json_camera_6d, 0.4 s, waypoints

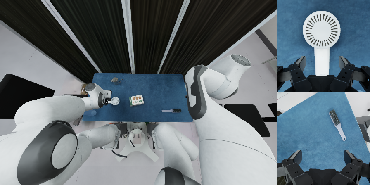R 376 -4 594, -1 36 93, -48 82 -32, 85. L -326 80 828, 0 36 93, 3 93 -36, 68. Camera 884, 0 -35 -94
{"right": {"position": [0.376, -0.004, 0.594], "rotation": [0.879, 0.448, -0.162, -0.476, 0.819, -0.321], "gripper": 0.085}, "left": {"position": [-0.326, 0.080, 0.828], "rotation": [1.000, -0.025, 0.011, 0.028, 0.933, -0.359], "gripper": 0.068}}

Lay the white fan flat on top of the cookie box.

{"right": {"position": [0.376, -0.004, 0.594], "rotation": [0.879, 0.448, -0.162, -0.476, 0.819, -0.321], "gripper": 0.085}, "left": {"position": [-0.328, 0.098, 0.874], "rotation": [1.000, -0.025, 0.010, 0.027, 0.933, -0.359], "gripper": 0.068}}
